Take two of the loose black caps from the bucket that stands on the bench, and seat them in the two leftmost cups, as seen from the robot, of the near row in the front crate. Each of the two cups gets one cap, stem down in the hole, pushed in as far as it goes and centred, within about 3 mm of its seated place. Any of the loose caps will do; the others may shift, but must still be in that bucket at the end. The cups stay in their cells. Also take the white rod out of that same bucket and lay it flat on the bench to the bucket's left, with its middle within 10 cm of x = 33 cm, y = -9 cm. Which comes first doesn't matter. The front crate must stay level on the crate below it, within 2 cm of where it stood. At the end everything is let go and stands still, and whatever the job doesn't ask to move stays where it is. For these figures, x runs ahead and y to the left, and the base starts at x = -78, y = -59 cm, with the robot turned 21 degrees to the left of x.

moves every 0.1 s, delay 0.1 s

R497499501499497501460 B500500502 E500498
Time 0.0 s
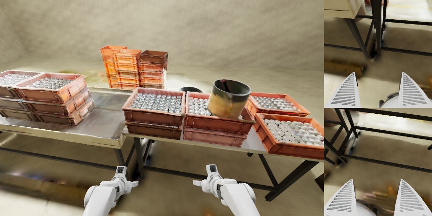C536 R568716346501587550600498502119e558611229 L449716346498586550600503499119e440610228 E500536

R495498502498495502460
R490494506496488504460
R485491509494483506482
R488480513495478505491
R486470515496474505500
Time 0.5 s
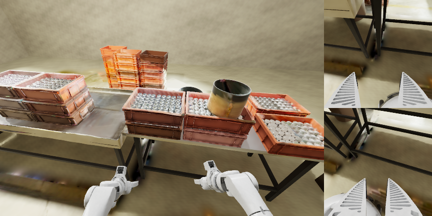C536 R560713348484589542597507522056e569611236 L449716346498587550600503499119e440610228 E500536

R492460516498475504500
R496453517500476502500
R496446515501478501500
R498441515502480500500
R499437514503482498500
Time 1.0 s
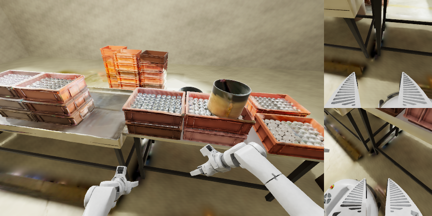C536 R552692352461588526578516561056e593605252 L449716346498587550600503499119e440610228 E500536

R500435513504483497500
R501440511503486497500
R502446509503489496500
R502457507503492497500
R501466506502494498500
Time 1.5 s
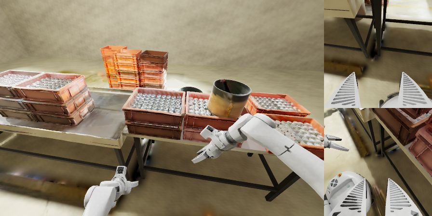C536 R551664356459589519560510579056e607593265 L449716346498587550600503499119e440610228 E500536

R501466503501494497500
R501459504502493496500
R502452506502493496500
R503449507502493495500e518461527
R504449508503493495500e518458526
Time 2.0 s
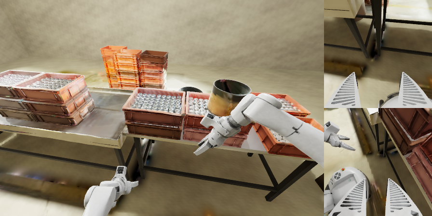C536 R550646355462591515549507587056e614582274 L449716346498587550600503499119e440610228 E500536

R507447512505494495500
R505450508503495495500
R504453506502495495500
R504452509503495495500e508456520
R504452509504495495500e508454518
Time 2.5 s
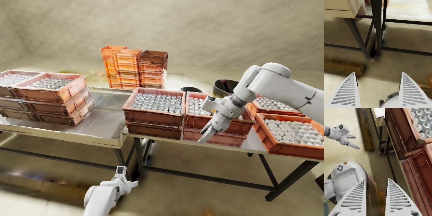C536 R551625356468594512539502592056e619565285 L449716346498587550600503499119e440610228 E500536

R505458512505497496500
R502471507503498498500
R501486503
R502494502e502491501
R502499501e502494500
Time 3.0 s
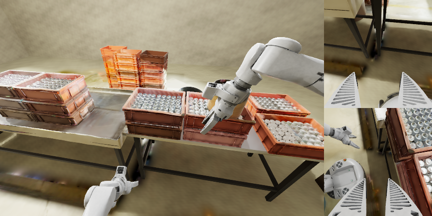C536 R552612358472595514535497594056e621553290 L449716346498587550600503499119e440610228 E500536

R501497503
R500498501
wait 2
B505498505
B509497509
B514495513
B518494515
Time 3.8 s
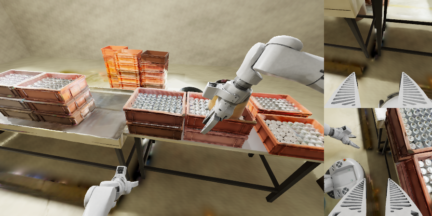C536 R552611359472595514535496594056e621551291 L449716346498587550600503500119e441610228 E500536

B520492515
B521492515
B521491515
B521491516
B521491516
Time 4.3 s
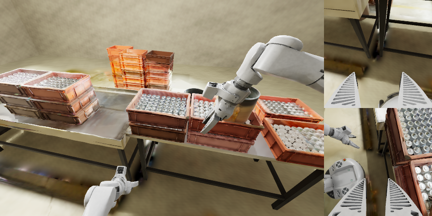C536 R551612361472595514534496594056e620552293 L448717347497587550600503501119e440611229 E500536

B521491516
B521491516
B521491515
B521491515
B521491515
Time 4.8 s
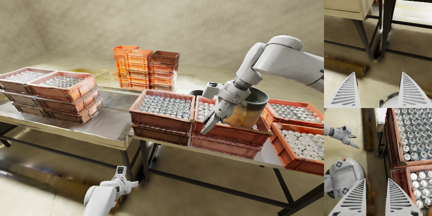C536 R549607360472595514534496594056e619546292 L446711346497587550600503500119e439605229 E500536

B521491516
B521491516
B521491516
B521491516
B521491515
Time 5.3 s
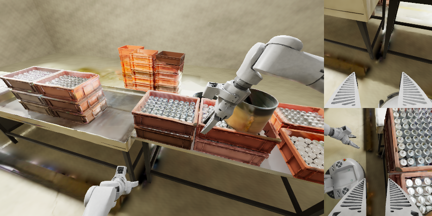C536 R548606361472595514534496594056e618546294 L445711347497587550600503501119e438605229 E500536

B521491515
B520491515
B520491516
B520491516
B521491516
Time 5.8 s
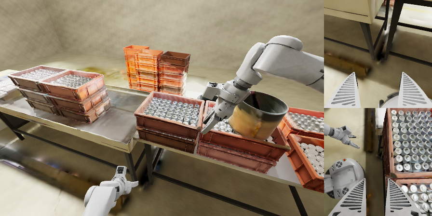C536 R546611357472595514534496594056e615551289 L443716343497587550600503500119e435609225 E500536

B521490516
B521490515
B521490515
B521491515
B521491516
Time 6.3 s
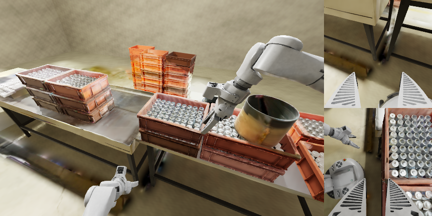C536 R547607360472595514536496593056e615547291 L444712348498587550600503499119e434606230 E500536

B521491516
B521491516
B520491516
B520491516
B520490515
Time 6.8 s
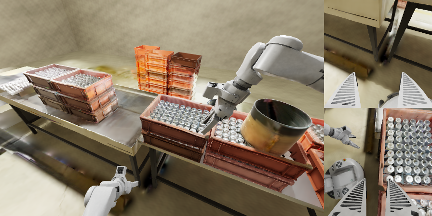C536 R548610360472595514535496594056e617550292 L445715347498587550600503500119e436609229 E500536

B520490515
B521490515
B521490516
B521491516
B521491516
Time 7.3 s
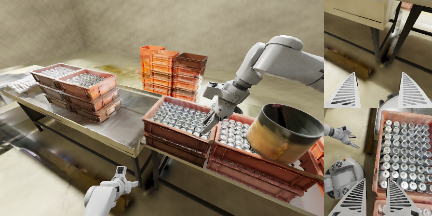C535 R548608362472595514535496594056e617548293 L445713349498587550600503499119e436607231 E500536

B520491515
B520491515
B520491516
B520490516
B520490516
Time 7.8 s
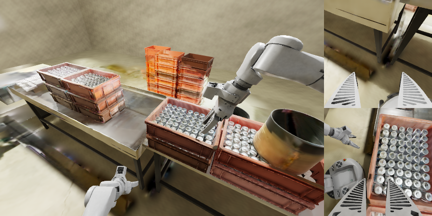C535 R546609359472595514534496594056e616548291 L443714346497587550600503500119e435607228 E500536

B521490516
B521490515
B521491515
B520491515
B520491516
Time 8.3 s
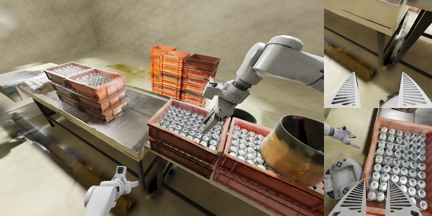C536 R548610359472595514536496593056e616550290 L445715346498587550600503499119e435608229 E500536

B520491516
B520491516
B521491516
B521491515
B521491515
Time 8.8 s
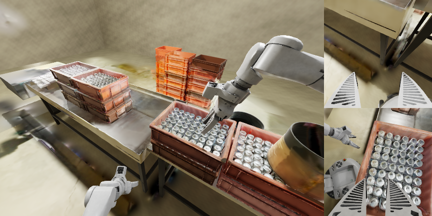C536 R547610361472595514535496594056e616550292 L444715347498587550600503500119e435609230 E500536

B521491515
B521492516
B521492516
B521493516
B521493516
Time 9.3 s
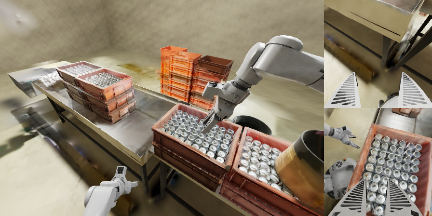C536 R549611361472595514535496594056e618550293 L446715348498587550600503500119e437609230 E500536

B521493515
B521494515
B522494515
B522494516
B522494516
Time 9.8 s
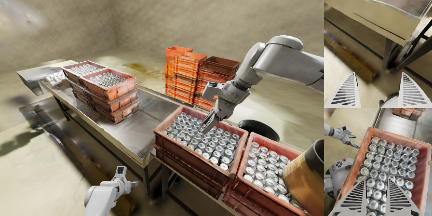C536 R548609362472595514535496594056e617549293 L445714348498587550600503500119e437608231 E500536

B522494516
B522494516
B522494515
B522494515
B522494516
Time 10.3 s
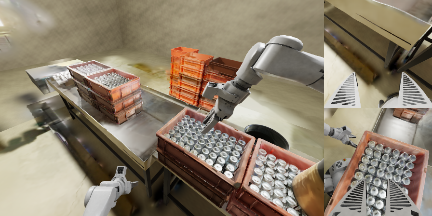C536 R548610361472595514535496594056e618550293 L445715347497587550600503500119e437609230 E500536

B522494516
B522494516
B522494515
B522494515
B522494515
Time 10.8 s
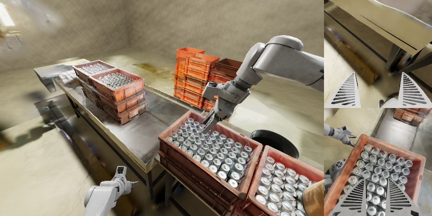C535 R547608361472595514534496594056e617548293 L444713346497587550600503501119e437606229 E500536

B522494516
B522494516
B517495511
B512497506
B508498503
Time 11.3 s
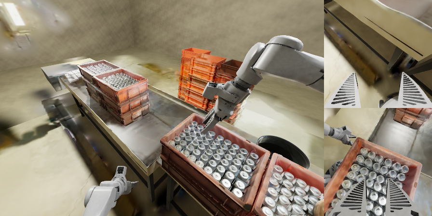C535 R544609360472595514535496593056e613549291 L441714347498587550600503499119e432607230 E500536

B505499501
hold
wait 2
R502500500
R504500501499501500500
R504500501
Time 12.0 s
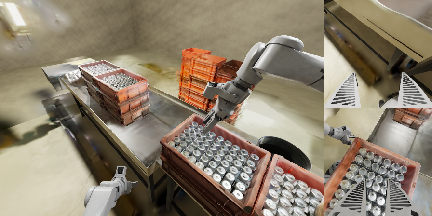C535 R545609360472595514536497593056e613548290 L441714347498587550600503499119e432607229 E500536

R504499502500502500500
R505500501e505488498
R506500501e506485497
R510494508501503500500
R510496506500504500500
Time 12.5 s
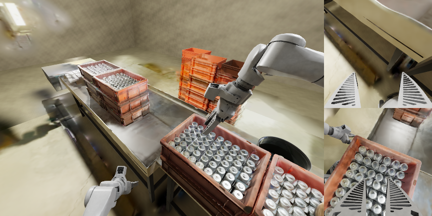C535 R547609360472595514537498593056e615545289 L441714347498587550600503499119e432607229 E500536

R519501504498506500500
R528502505497509500500e509489491
R542503508496513501500e511487488
R553497516497516501500
R559501512496519500500
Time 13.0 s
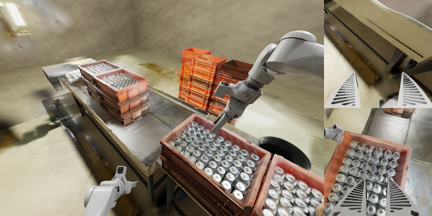C535 R560611362474596513551503586056e618542286 L441714347498587550600503499119e432607229 E500536

R560504510495520499500
R562507507495521498500
R560507506495521498500
R560509502495522498500e503488497
R558509500495522498500e503479498
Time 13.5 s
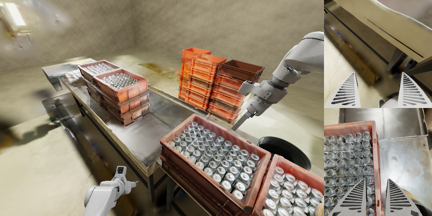C535 R590615365480597512577508563056e620540283 L441714347498587550600503499119e432607229 E500536

R558500505498522496500
R554498507499522495500
R552501502499523495500
R551503500499524494500
R546506495499522493500
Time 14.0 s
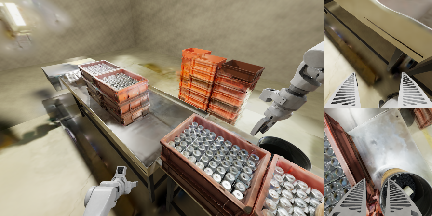C535 R617622363491599509596506527056e621531282 L441714347498587550600503499119e432607229 E500536

R541508493499520493500
R535512488499519493500
R531514485499517493500
R529518481499517494500
R528519482500517494500e507501484
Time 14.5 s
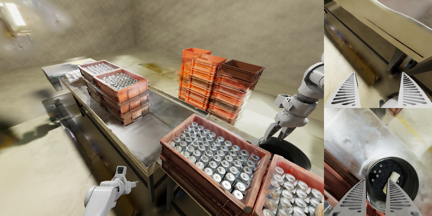C535 R634628358506599509600494493056e622531280 L441714347498587550600503499119e432607229 E500536

R529524479501519494500e509502478
R526518488504520493500
R524529482503520494500
R522537479503520494500
R516537483502514496500
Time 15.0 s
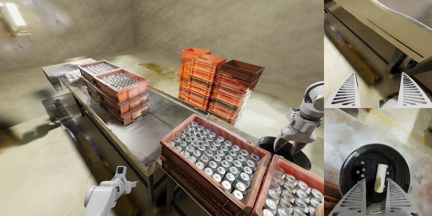C535 R648642348520598507590484459056e626534271 L441714347498587550600503499119e432607229 E500536

R510534489501508499500
R505525494500504500500
R506517496
R503509499
R503503499
